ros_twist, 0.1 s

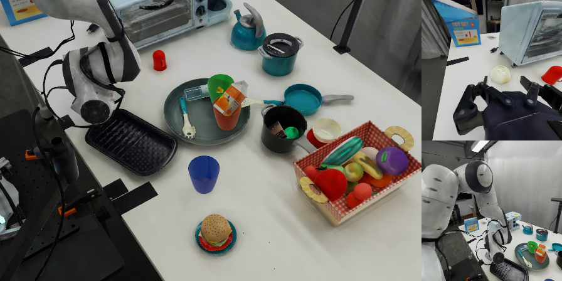R 430 275 57, 38 83 -41, 91 -41 0, 88. Camera 102 -756 982, 37 51 -78, 81 -58 0

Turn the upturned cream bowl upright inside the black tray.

twist: {linear: {x: 0.011, y: 0.023, z: -0.018}, angular: {x: 0.00, y: 0.00, z: 0.00}}
gripper: {position: 0.088}
